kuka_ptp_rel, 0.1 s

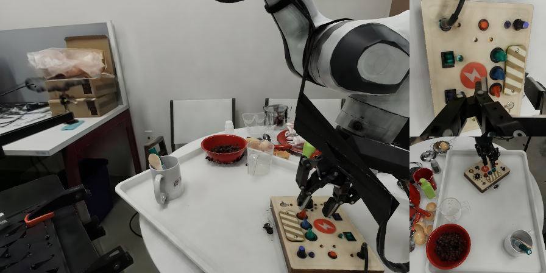R joints -16 53 -10 -91 17 124 -80, 546 -219 83, -25 24 -94, -66 66 35, 46. Camera 161 -367 399, 58 71 -38, 75 -65 -7

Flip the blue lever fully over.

; hold
